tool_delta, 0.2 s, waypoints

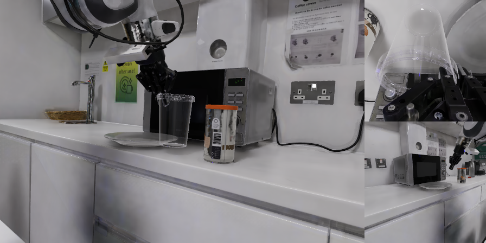R -54 -19 645, 27 88 40, -82 -1 58, 11. Camera 119, 0 5 100, 100 -5 0

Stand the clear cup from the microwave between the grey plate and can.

R505497513501498500489
